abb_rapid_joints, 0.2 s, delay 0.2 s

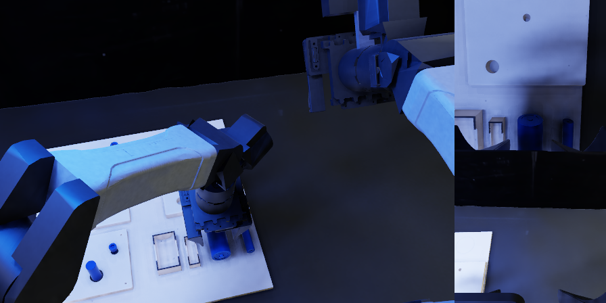R joints 0 72 71 -41 -1 -1, 337 -247 228, 74 2 -68, 2 -100 0, 74. L joints -51 113 81 -50 -12 -53, 235 -43 39, 26 1 -97, 5 -100 0, 52. Camera -122 5 725, 61 -11 -78, -18 -98 0
T_ROB_R: MoveAbsJ [0.4,72.3,70.7,-40.9,-1.0,-0.7], vmax, fine, tool0;
T_ROB_R: g_MoveTo 74.0;
T_ROB_L: MoveAbsJ [-51.2,112.8,81.5,-49.8,-11.7,-53.2], vmax, fine, tool0;
T_ROB_L: g_MoveTo 51.8;

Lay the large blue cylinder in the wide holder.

T_ROB_L: MoveAbsJ [-51.2,112.7,81.2,-49.7,-11.8,-53.7], vmax, fine, tool0;
T_ROB_L: g_MoveTo 12.3;
